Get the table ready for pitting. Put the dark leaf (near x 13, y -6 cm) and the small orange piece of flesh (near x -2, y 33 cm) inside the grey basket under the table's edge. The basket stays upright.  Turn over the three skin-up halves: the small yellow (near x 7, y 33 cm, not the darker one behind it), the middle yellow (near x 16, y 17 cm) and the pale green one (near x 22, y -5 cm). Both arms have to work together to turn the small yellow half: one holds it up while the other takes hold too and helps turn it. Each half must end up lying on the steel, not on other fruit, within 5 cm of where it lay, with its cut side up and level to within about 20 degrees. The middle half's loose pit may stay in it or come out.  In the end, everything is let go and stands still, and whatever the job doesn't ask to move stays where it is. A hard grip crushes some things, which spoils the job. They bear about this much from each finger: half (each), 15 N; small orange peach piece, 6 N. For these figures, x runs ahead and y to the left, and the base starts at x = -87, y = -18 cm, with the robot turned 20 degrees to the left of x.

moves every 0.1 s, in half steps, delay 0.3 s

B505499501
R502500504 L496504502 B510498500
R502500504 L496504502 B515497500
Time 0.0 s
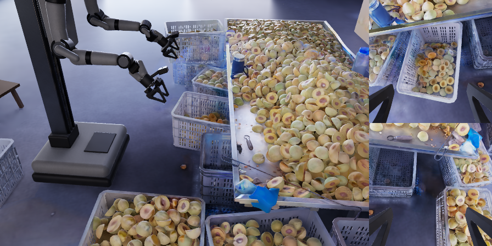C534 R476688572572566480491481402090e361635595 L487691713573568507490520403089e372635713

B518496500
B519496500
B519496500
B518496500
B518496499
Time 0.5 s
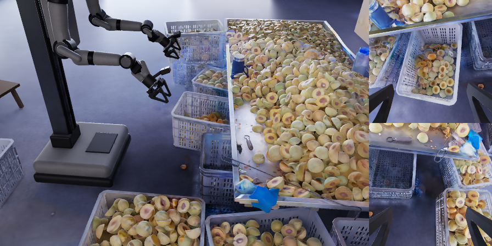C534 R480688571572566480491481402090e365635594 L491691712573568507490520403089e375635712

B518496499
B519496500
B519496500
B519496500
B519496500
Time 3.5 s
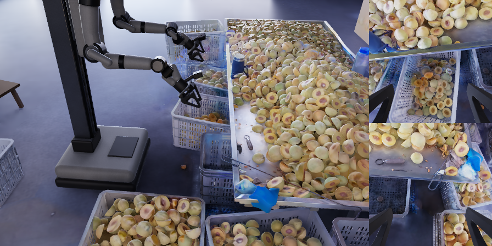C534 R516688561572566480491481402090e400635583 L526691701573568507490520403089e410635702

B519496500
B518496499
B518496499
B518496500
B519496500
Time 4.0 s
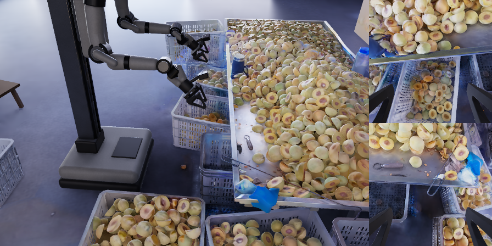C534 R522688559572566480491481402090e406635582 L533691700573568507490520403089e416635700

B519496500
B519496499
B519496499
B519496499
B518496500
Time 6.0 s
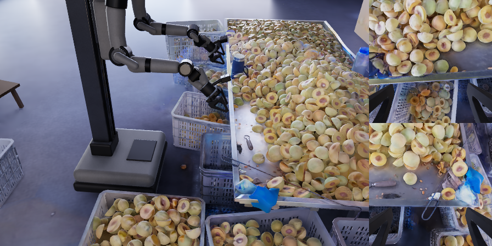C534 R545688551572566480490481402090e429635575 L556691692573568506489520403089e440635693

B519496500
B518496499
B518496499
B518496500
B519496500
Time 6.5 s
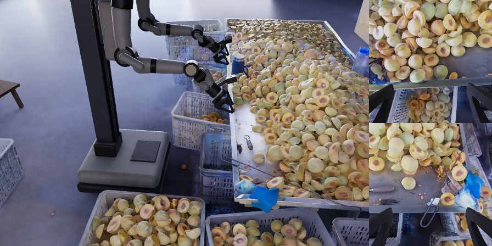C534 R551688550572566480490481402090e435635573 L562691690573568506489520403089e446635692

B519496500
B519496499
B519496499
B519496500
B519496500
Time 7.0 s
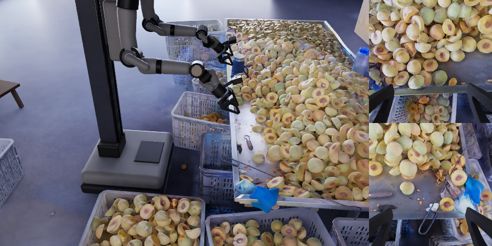C534 R557688548572566480490481402090e441635571 L568691688573568506489520403089e452635690

B519496499
B518496499
B518496500
B518496500
B518496499
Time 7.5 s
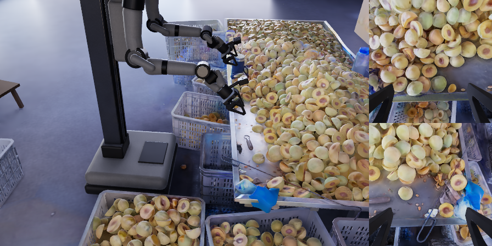C534 R562688546572566480490481402090e447635569 L574691686573568506489520403089e458635688

B519496499
B519496500
B519496500
B519496499
B519496500
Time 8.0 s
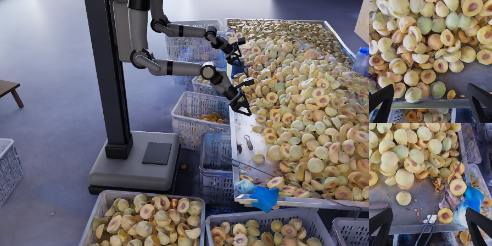C534 R568688544572566479490481402090e453635567 L580691685573568506489520403089e464635686

B514497500
B509498500
hold
hold
hold
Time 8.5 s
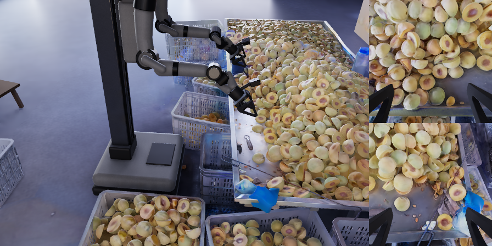C534 R573688542572566479490481402090e458635566 L585691683573568506489520403089e469635685

hold
L496502498500504502500
L492504497500510504500
L481506496501520508500
L471512495499528512500
L465514496500532516500
L462516498500534518500
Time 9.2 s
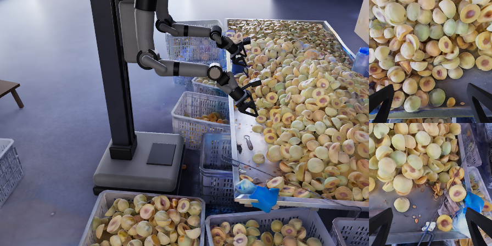C534 R574688542572566479490481402090e458635566 L585690682573569501482521404089e469634688

L463512496500534516500
L466512498502534514500
L465510494500534514500
L467506494500536514500
L473502495499536512500
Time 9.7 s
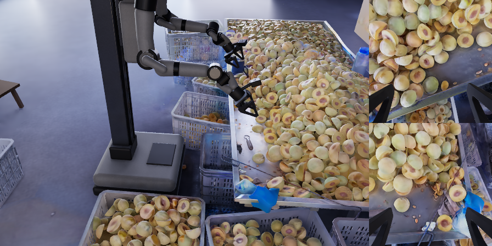C534 R574688542572566479490481402090e458635566 L576694681560578482452516414089e467629701

L473502497499536512500
L472504499502532514500
L472508503501528512500
L482504504503522508500
L485506506503518508500
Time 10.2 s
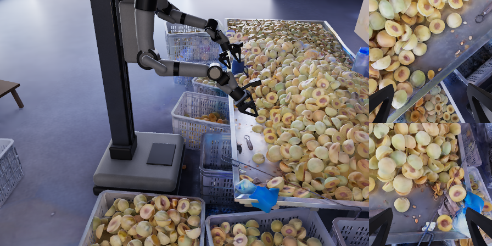C534 R574688542572566479490481402090e458635566 L568695678541584464427507432089e468622710

L486504502501516506500
L484504502501516506500
L484506502503516506500
L486506504503514506500
L490504503501512506500
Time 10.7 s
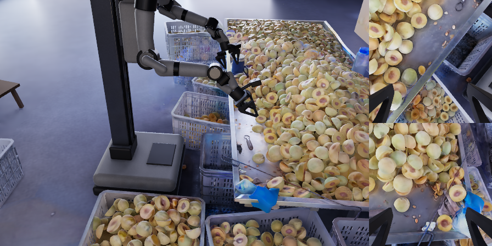C534 R574688542572566479490481402090e458635566 L564695677530586458416502445089e470617714

L494502505500508504500
L498502504
L498502504
L496504504
L496502502
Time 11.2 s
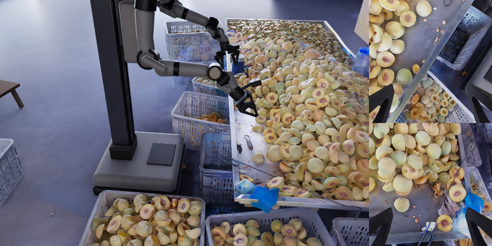C534 R574688542572566479490481402089e458635566 L562696677524587456412499452089e471615714

L496504502
L498502502
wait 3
B505499499
B509499500
B513499500
B515499500
B511499500
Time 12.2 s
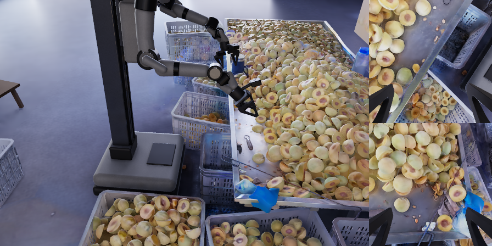C534 R574688542572566479490481402089e459635566 L562696677523587456412499452089e472615715

B507499500
hold
hold
hold
hold
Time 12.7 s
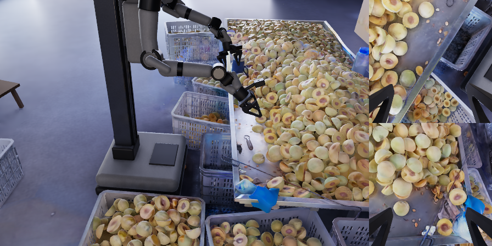C534 R578688542572566479490481402089e463635565 L565696677523587456412499452089e475615714

B506501500
B510502500
B515503500
B517504500
B517505500
B517505500
B517505500
B517505500
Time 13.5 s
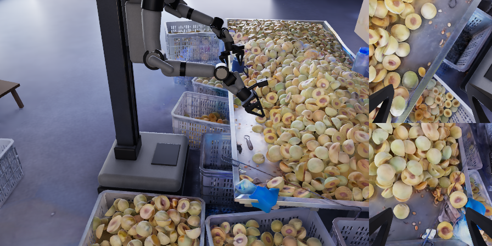C534 R582688542572566479490481402089e466635566 L570696677523587456412499452089e479615714

B518505500
B517505500
B517505500
B517505500
B517505500
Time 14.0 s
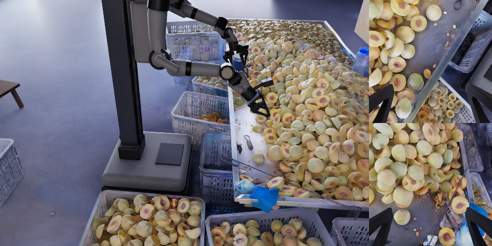C534 R587688543572566479490481402089e472635566 L575696678523587456412499452089e484615715

B518506500
B513504500
B508503500
hold
hold
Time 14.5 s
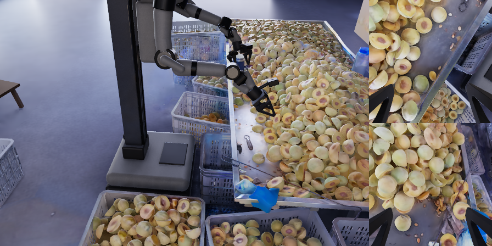C534 R593688543572566479490481402089e477635567 L581696678523587456412499452089e489615716

hold
R496508500 L502502500498502498500
R492514503502498502500 L506504499494502497500
R485530506504496502500 L510508501485504494500
R477544511504494502500 L516506500479508490500
R467558512505494506500 L514512496475508493500
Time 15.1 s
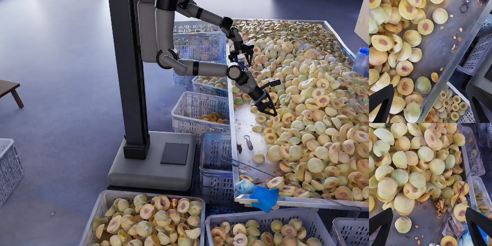C534 R594688544572566480490481402089e478635567 L582697679523586455411500454089e491616715

R465560512507492505500 L513512492473508493500
R471554513506492503500 L519508490473508491500
R471554511504492504500 L525502489473510489500
R469554514507492505500 L527500489472510487500
R469554514507492505500 L525502489473508489500
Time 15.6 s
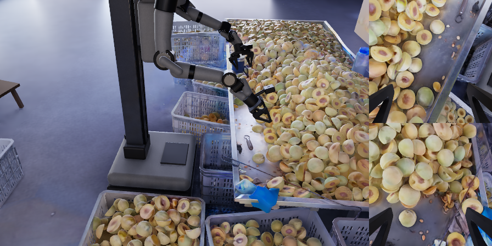C534 R588699546572568486496485401089e475636567 L584700680524574437408497461089e495619710

R471554511504492504500 L524504485471508489500
R471556513504492504500 L525496475475508489500
R481540510504496502500 L524500465481508492500
R479546510504496504500 L520506478483506490500e515560470
R487534508 L514510498485504494500e511558477
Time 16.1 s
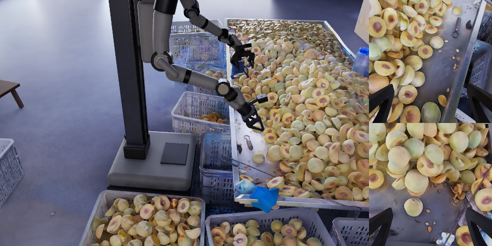C534 R582711549571570494503489401089e472639566 L589701682524558422405498469089e507622697

R477546509504496504500 L508518485483506496500
R485536508 L512516484485506496500
R477550509504496504500 L515512494483502492500
R485536506 L516508500485504492500
R479548508504494504500 L512512499485504492500
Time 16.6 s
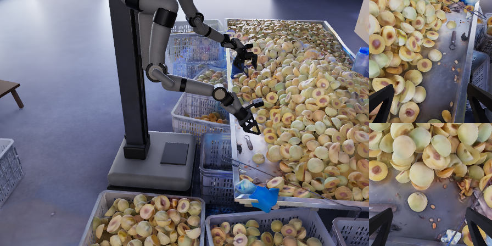C534 R578717551570572498505492400089e466651564 L591702679521547414403498475089e511632693

R486536504 L514512500487504493500
R480546504504496504500 L514510500485502492500
R489534505 L514510500485504494500
R481546508504496504500 L514510498483502494500
R489534505 L514512500485506494500
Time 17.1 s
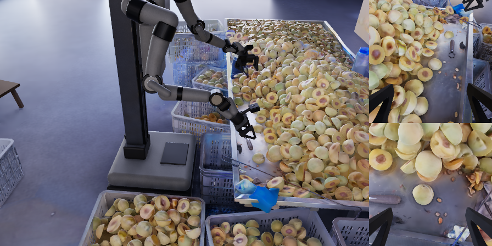C534 R575723552569572502510494401089e461663561 L593703679520536409402501479089e513642694

R491548505 L512512501485502494500
R498534504 L511516507487506495500
R497542506504496502500 L509516507485500496500
R500528504 L511512509487502495500
R498522498 L509512507492506497500
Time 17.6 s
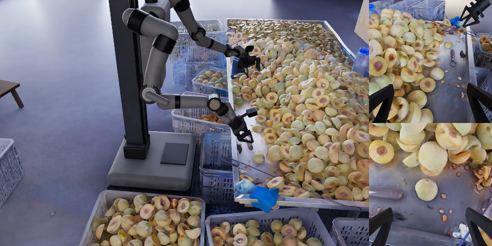C534 R573731554568574505511496401089e459675559 L595704678517524404401503483089e514652696

R510528503 L509512505489504495500
R508532503 L513508509487506493500
R510544501502498502500 L510512503487502495500
R513526505 L511510505489502495500
R508514501 L511510507492506497500
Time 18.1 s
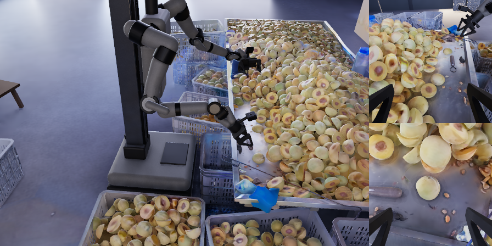C534 R573737554567574507512498401089e459687557 L597705678515514402401505486089e513661701

R510524503 L508510503490502497500
R512524501 L511506505489502495500
R504518502 L506510503494506497500
R509522505502498500500 L504514502492504497500
R512520501 L509506505491506495500
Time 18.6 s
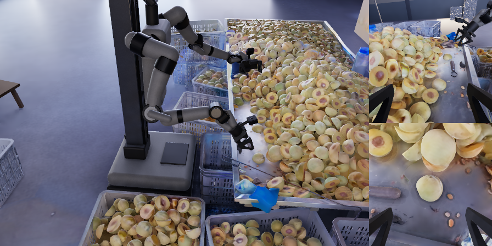C534 R575741554567574508514498401089e461698556 L599706679513506401401507487089e513670705

R508524501 L508508503492506497500
R508524503 L508506503492504497500
R512526503502498500500 L508506503492504497500
R512524501 L504510502494504497500
R510520503 L504508502496502498500
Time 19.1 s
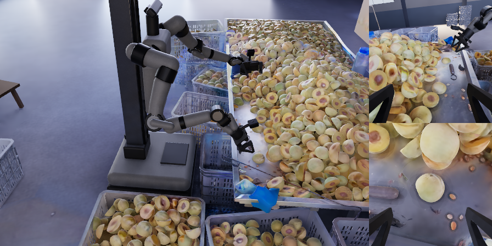C534 R577745555566574509514499401089e463709555 L600707679509501400401508491089e513678708

R509520505e508524499 L504506502496502498500e500518502
R506512503
R506512501e504502502
R506512501500498500500e502492504
R508510499e502488502 L500496500
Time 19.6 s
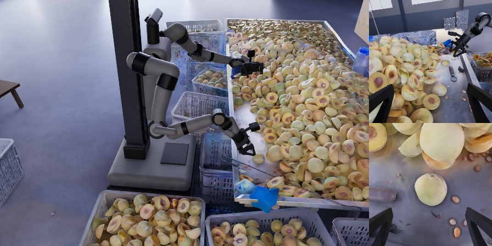C534 R578749555566574510515500401089e466717554 L600708680507498400401509493089e513684710

R506504499e500488502 L500496500
R504498502e500488502
R502496500e498488502
R502496500e498488502
Re498488502
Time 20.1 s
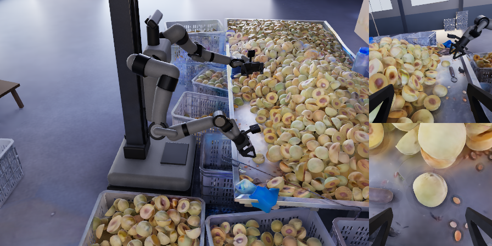C534 R579751554566575510515500401089e466718554 L600708679507497400401509493089e513685710

Re498488502
R504500502500500500493
R508502501500500502493
R512506503500498504500
R512508503
R510508503498500504500
R510508503
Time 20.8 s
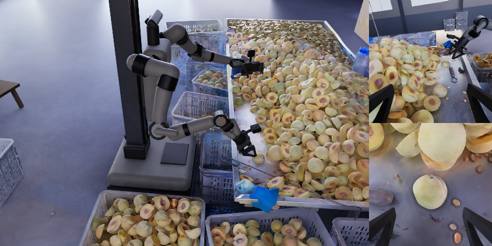C534 R580751555565575511516500401082e468717553 L600708679507497400401509493089e513684710

R512506503500500504500
R510506501498500504500
R510506503
R510510503500500504500
R508510501
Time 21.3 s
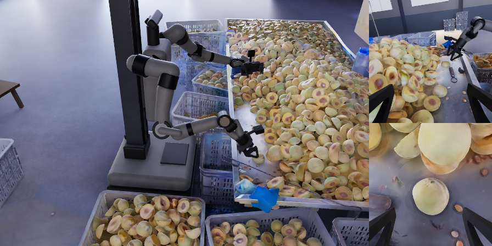C534 R583753555563577511516500401082e472716553 L600708679507497400401509493089e513684710

R510506501
R513508505
R508512503
R510510503
R512508503
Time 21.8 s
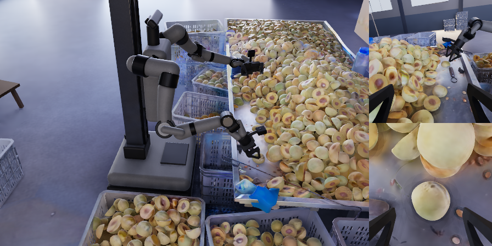C534 R585755555561579510516501401082e475715554 L600708679507497400401509493089e513684710

R510508503
R510508503
R510510503
R511510505
R511508505
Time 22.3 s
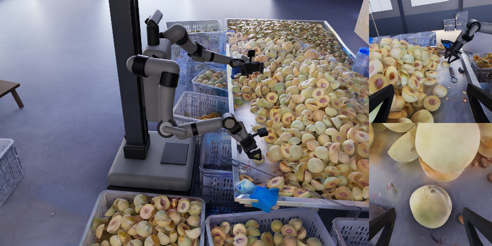C534 R587758556561579510516501401082e477715554 L600708679507497400401509493089e513684710

R512508503
R510508503
R506508503
R507508505
R504510504
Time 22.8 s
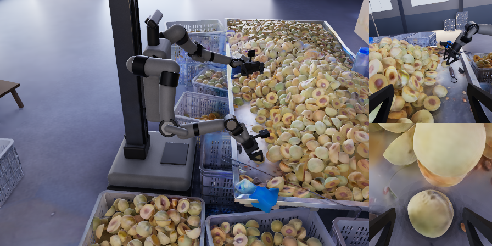C534 R589760556561579510516501401082e478715555 L600708679507497400401509493089e513684710

R502508504
R502506502
R502508504
R502508504
R502506504
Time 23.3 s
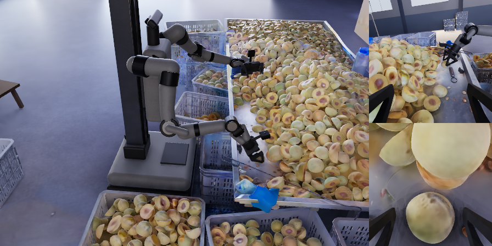C534 R590762556561579510516501401082e479715556 L600708679507497400401509493089e513684710

R504506504
R504506504
R502506504
R502504504
R502506504
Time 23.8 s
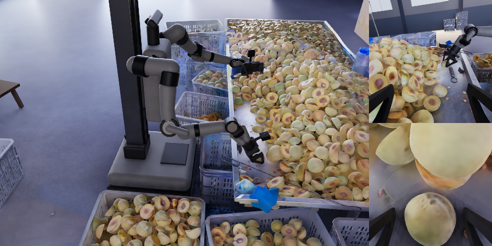C534 R590764556561579510516501401082e479715556 L600708679507497400401509493089e513684710

R502508504
R502506502
R504506504
R504506504
R502508504
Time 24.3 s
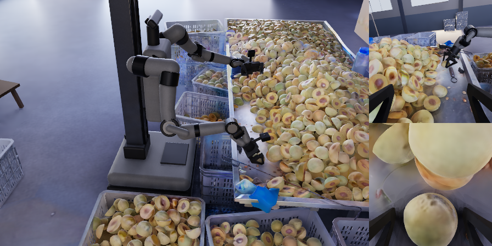C534 R591765556561579510516501401082e480715556 L600708679507497400401509493089e513684710

R500510504
R500500500
R500500500
hold
hold
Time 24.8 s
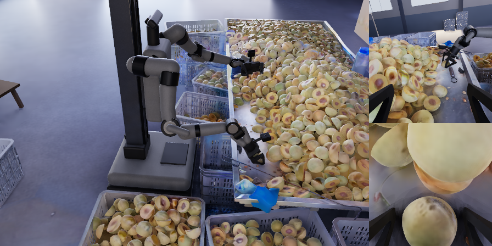C534 R592765556561578510516500401082e480715557 L600708679507497400401509493089e513684710

R498502500500500500484
R498502500500500500484
R498502500500500500486
R500502500500500500494
hold
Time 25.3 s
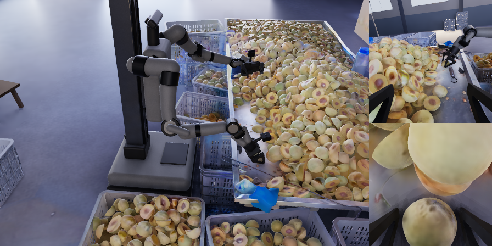C534 R592764556562578510516500401065e480715557 L600708679507497400401509493089e513684710

hold
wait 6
R498498502500500500495 L499502494
R496498500500500500495 L497502490
R492492501500500500495 L496500482498500496500
R484486502500500500508 L495504478495498494500
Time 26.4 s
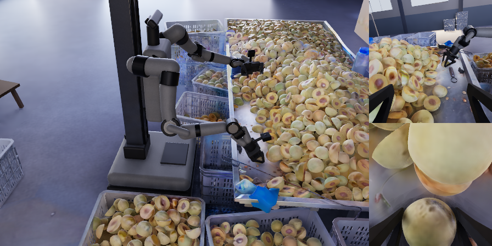C534 R592764556562578510516500401061e480715556 L600708679507497400401509493089e512685711

R480474502506500499500 L493508471495498494500
R478464501512498499500 L490508469
R484456500518496498500 L491504471498500496500
R489456507524494497500 L493504475497500494500
R492462517532494496500 L493506471497498494500
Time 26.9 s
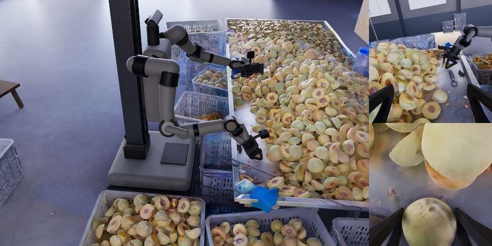C534 R589759558562577514518504402061e478715555 L598707672505494400401513494089e510686712

R495466523536492496500 L492506467495500494500
R495468527536492496500 L490506469495500494500
R497468527536492496500 L493502471495500495500
R497468527538492498500 L490504465497500494500
R497468529540492497500 L492504467497498494500
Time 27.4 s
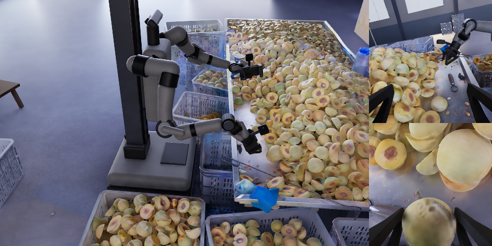C534 R587749562563568539524530408061e475715553 L596708666504492400402518495089e508688713

R499466526538492496500 L492504465497500494500
R501464526538492496500 L492508469497500494500
R501462526538492496500 L492508467497500494500
R503458526538492494500 L489506461497502494500
R503456526540492493500 L489506461497502494500
